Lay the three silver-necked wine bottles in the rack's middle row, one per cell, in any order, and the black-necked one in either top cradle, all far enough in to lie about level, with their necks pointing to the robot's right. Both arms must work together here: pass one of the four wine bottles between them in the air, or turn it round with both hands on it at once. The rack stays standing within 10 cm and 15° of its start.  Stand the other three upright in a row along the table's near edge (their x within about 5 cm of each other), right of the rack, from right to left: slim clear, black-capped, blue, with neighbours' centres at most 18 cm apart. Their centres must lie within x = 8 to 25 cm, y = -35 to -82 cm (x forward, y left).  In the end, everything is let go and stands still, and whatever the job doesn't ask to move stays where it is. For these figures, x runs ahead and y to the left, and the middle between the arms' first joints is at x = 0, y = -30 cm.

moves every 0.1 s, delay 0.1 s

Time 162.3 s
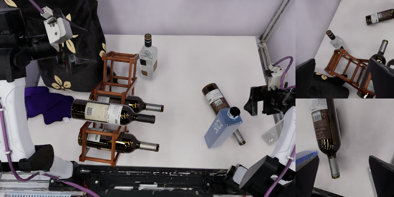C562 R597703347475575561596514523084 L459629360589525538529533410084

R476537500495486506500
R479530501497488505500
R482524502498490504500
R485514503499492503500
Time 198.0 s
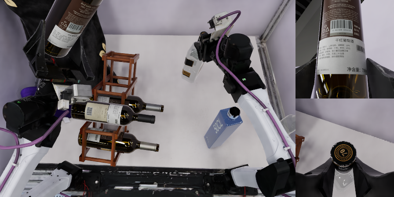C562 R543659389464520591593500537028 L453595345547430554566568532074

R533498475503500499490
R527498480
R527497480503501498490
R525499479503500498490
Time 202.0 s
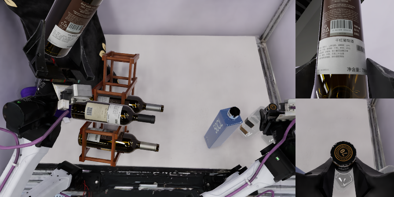C562 R597681334500522598600493501028 L453595345547430554566568532074

R499520501495498508490
R499518501496498507490
R500516501496499507490
R499516501496499507540
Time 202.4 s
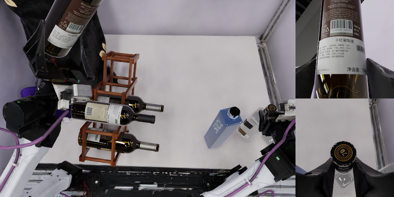C562 R596682333500523597600495501028 L453595345547430554566568532074

R499516502496498507540
R500515501497499507540
R499516500496499508509
R497516499496499508500
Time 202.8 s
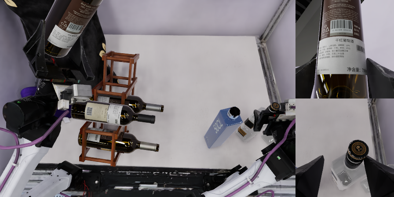C562 R597683334500523597600495501069 L453595345547430554566568532074

R496511499497499506500
R496508498498499504500
R496505498498500503500
R498503499
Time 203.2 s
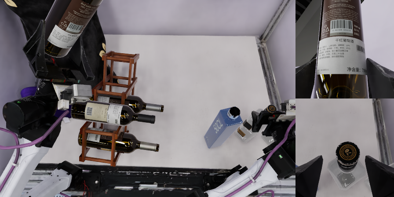C562 R597686334498525597600500502072 L453595345547430554566568532074

R498501500
hold
hold
hold
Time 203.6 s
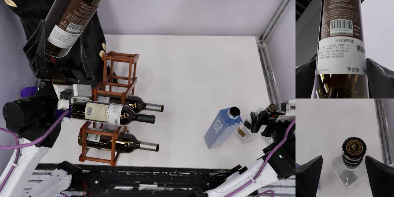C562 R596686334497526596600501502072 L453595345547430554566568532074

hold
hold
hold
hold
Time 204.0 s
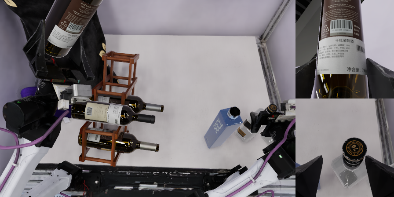C562 R596687334497526596600501503072 L453595345547430554566568532074

R494496493500497501500
R487493486501494502500
R487487481501494501500
R489481481503494500500
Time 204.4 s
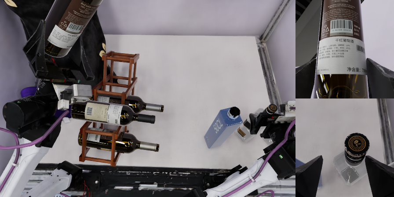C562 R596687332497528596600503503072 L453595345547430554566568532074

R488480485504494499500
R487482487504494500500
R487482489504495500500
R489480490505496499500
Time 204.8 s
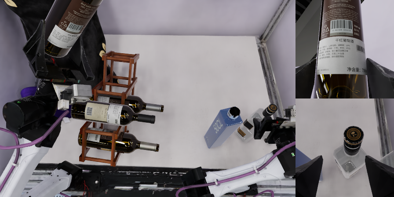C562 R596683326497529596600502502072 L453595345547430554566568532074

R495480492505496498513 L501501501499500501490
R499479494506497497513 L503502501
R497471501504495496509 L514509506495503508490
R493463506503493495500 L525517510490506514490
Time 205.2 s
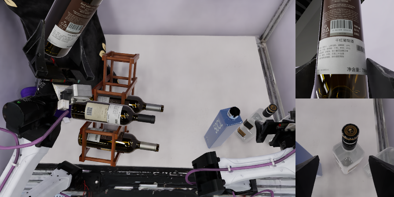C562 R598679323497530595600501503084 L454595345547430554565569532074

R484455512504488492500 L532524514487508519490
R477454515505485493500 L538531517485509521490
R478464512504487496500 L534533516486508519490
R478466511504487496500 L534535517485508520490
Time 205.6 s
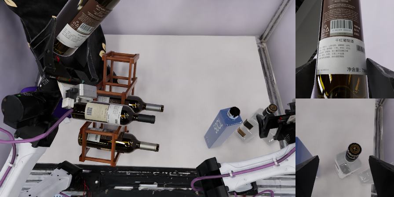C562 R593668326487529595598490516084 L460597347558440555558578524074

R476466511504486496500 L533535515486509520490
R479471510503487496500 L526527510489508516490
R477471510504486495500 L526526507490509516490
R476470509504486495500 L527526505491509516490
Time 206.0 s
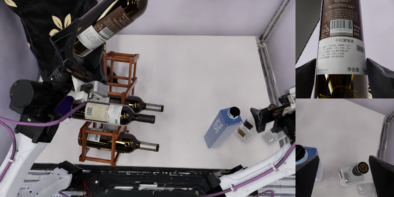C562 R585659329474528592593483532084 L467605351570458558545589510074

R480474508503488496500 L523520502493508514490
R478470508504487495500 L524521502492509514490
R477470509504486495500 L524523503492509515490
R481474508504488496500 L520518501493508513490
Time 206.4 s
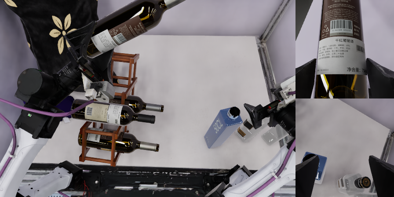C562 R577652331461527588586477546084 L474611354578472556534594500074

R479472509504487495500 L522521502493509514490
R478471509505487494500 L523524501492510515490
R480474508504488495500 L519519499494509512490
R478473508506487495500 L521521499493510513490
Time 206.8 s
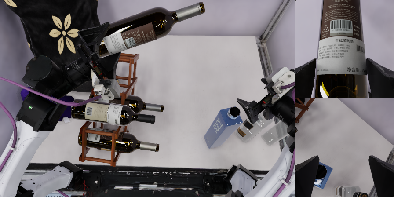C562 R566643333444526579573470562084 L480617356585489552519598489074

R478473509506488495500 L522523498493511513490
R479475508506489495500 L519517497494510511490
R475474509507487495500 L522519497494511512490
R475474511507488494500 L522521496493512513490
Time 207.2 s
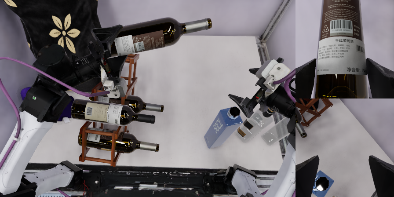C562 R559638335435526572563465570084 L485623358588501548509598482074

R476475510507488495500 L521517494494512511490
R473475512508488495500 L524519493493514511490
R473478514508489496500 L525521491492515511490
R471479512508488496500 L525518489492516510490
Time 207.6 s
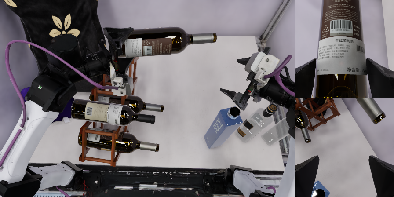C562 R550632337426527561549460577084 L490628360590515542496597475074

R473480512509489496500 L526516487492516509490
R479483513509492496500 L524514485493516508490
R481486512509492496500 L522512484493516507490
R485485509511493496500 L520510483494515505490
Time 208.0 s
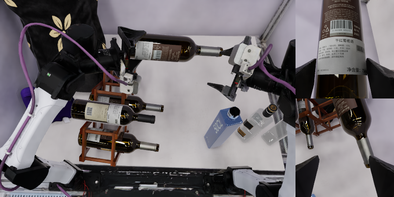C562 R541630341419528551536457582084 L497632361591526533484594470074

R490486507511495497500 L515508484494513504490
R492491506508496498500 L512506483495512502490
R493493504506497499500 L510504483496511501490
R493495504504497500500 L509502484496510500490
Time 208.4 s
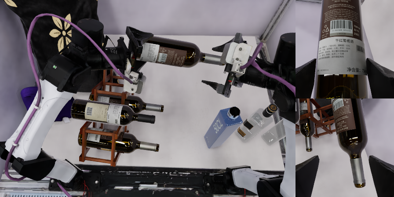C562 R537629342416529547530453583084 L500635361591532527477592467074

R493497504503497500500 L510502484496510500490
R493499504503497501500 L511501484496510499490
R493500505502497501500 L510501485496510499490
R495500505 L509501484496510499490
